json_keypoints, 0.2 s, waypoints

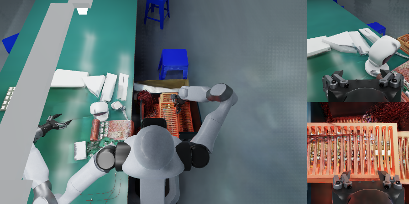R 470 -198 -82, 0 13 -99, 100 1 0, 69. L 289 565 209, 70 -40 -59, -47 -88 3, 90. Camera -143 10 1265, 46 -1 -89, -1 -100 1
{"right": {"points": [469.7, -213.6, 37.1, 425.3, -198.3, -81.8, 513.9, -197.4, -81.9]}, "left": {"points": [205.2, 612.9, 280.0, 263.3, 516.9, 210.6, 315.3, 613.5, 207.2]}}

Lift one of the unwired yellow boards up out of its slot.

{"right": {"points": [474.7, -210.9, 46.4, 431.2, -195.6, -72.7, 519.2, -195.2, -72.4]}}
